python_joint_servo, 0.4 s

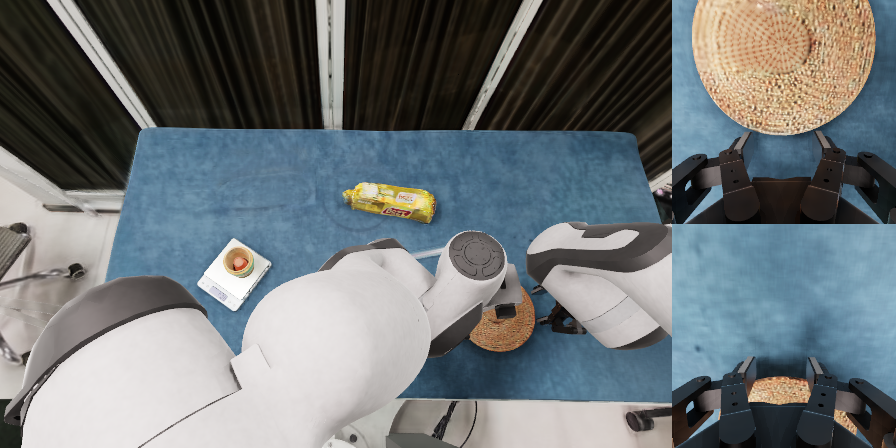R joints -17 10 -10 -154 23 158 -4, 343 -429 38, -1 13 -99, -100 -1 1, 46. L joints -49 33 -7 -120 -7 158 -5, 335 -253 29, -2 -15 -99, -100 -3 3, 54. Camera 176 -30 851, 38 0 -92, 0 -100 0
right.servo_j([-0.294, 0.182, -0.171, -2.682, 0.404, 2.766, -0.070])
right.gripper.move(0.046)
left.servo_j([-0.848, 0.571, -0.117, -2.094, -0.118, 2.763, -0.087])
left.gripper.move(0.054)

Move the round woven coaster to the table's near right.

right.servo_j([-0.318, 0.213, -0.118, -2.688, 0.510, 2.781, -0.158])
left.servo_j([-0.871, 0.599, -0.103, -2.080, -0.096, 2.811, -0.096])
